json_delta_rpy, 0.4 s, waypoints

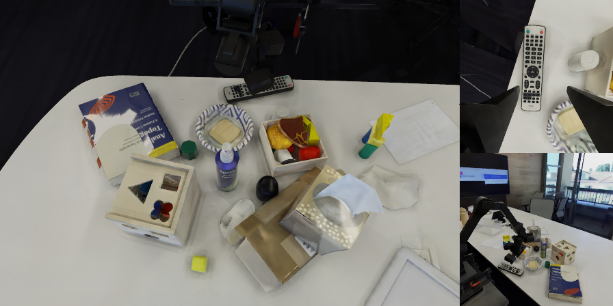R 322 -52 95, -8 23 -97, 95 30 -1, 71. Camera 848 -110 693, -45 0 -89, -1 100 0

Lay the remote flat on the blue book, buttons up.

{"arm": {"position": {"x": -18.9, "y": -9.8, "z": -3.0}, "rotation": {"roll": 2.6, "pitch": 0.7, "yaw": -3.1}}}
